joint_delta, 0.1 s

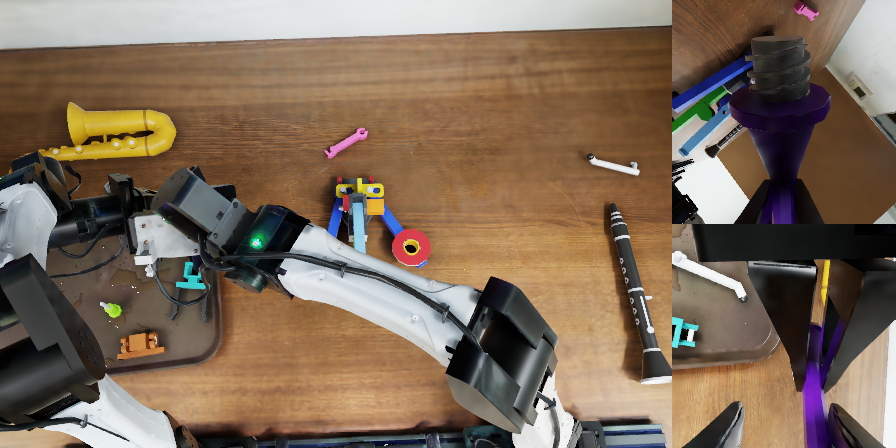R joints 59 119 102 -31 13 -47, 321 214 180, 52 45 -72, 79 5 61, 41. L joints 24 107 73 -64 67 -37, 350 240 164, 33 -87 -38, 78 2 62, 11. Camera 27 35 890, 36 -1 -93, -4 -100 0

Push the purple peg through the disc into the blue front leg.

R491504516507498496499 L500500500500500500489
